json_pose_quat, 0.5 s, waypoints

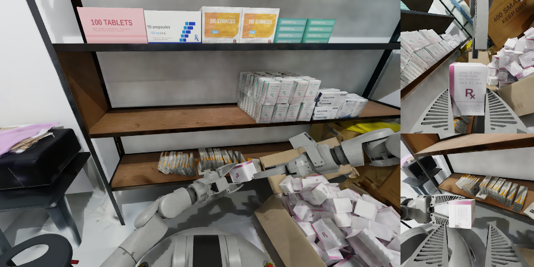R 356 -231 -66, 43 61 -66, 64 -72 -26, 89. L 398 -145 -113, 58 -80 -16, -65 -34 -68, 75. Base. Camera -124 25 387, 87 -1 -49, -1 -100 0
{"right": {"position": [0.356, -0.231, -0.066], "rotation": [0.251, -0.870, -0.273, -0.325], "gripper": 0.089}, "left": {"position": [0.398, -0.145, -0.113], "rotation": [0.061, 0.502, -0.572, 0.646], "gripper": 0.075}, "base": [0.000, 0.000, 0.000]}

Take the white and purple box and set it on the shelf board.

{"right": {"position": [0.302, -0.355, -0.076], "rotation": [0.172, -0.906, -0.264, -0.284], "gripper": 0.091}, "left": {"position": [0.432, -0.052, -0.023], "rotation": [0.058, 0.563, -0.469, 0.678], "gripper": 0.072}}
